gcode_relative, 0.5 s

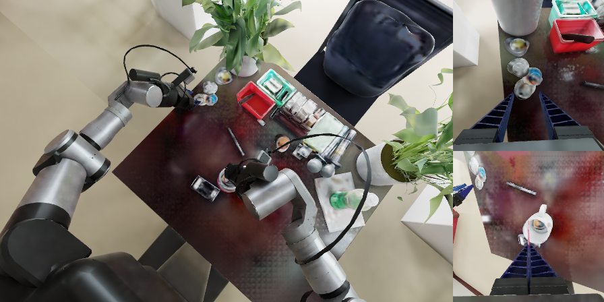R 356 77 165, 5 38 -93, 1 -93 -38, 3. L 523 414 57, 62 -16 -77, -19 -98 6, 54. Camera 278 38 932, 17 14 -97, 65 -76 0

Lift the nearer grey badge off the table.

T1 G91 G1 X-0.4 Y-1.6 Z-1.3 A-1.5 B-0.6 C-0.8 S0.0
T2 G91 G1 X1.9 Y2.5 Z-2.6 A0.7 B-0.1 C1.4 S54.4
